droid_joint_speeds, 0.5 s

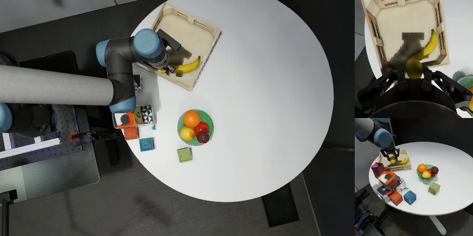R joints -186 -66 114 -144 -84 -45, 575 96 111, 12 9 -99, 63 -78 1, 47. Camera 562 -201 990, 2 8 -100, 97 -22 0

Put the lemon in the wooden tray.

[0.08, 0.02, -0.01, 0.00, 0.02, -0.05, 0.92]
